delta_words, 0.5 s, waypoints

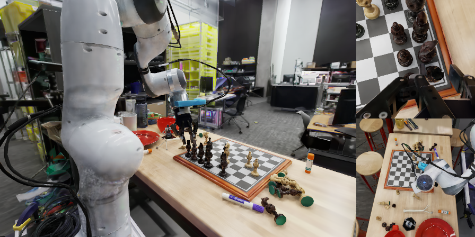R 45 306 742, 21 88 -43, -90 0 -43, 33. Camera 399, 0 26 97, 100 0 0

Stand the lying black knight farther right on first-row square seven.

R right 18 up 57 near 25 cw 2 open 1
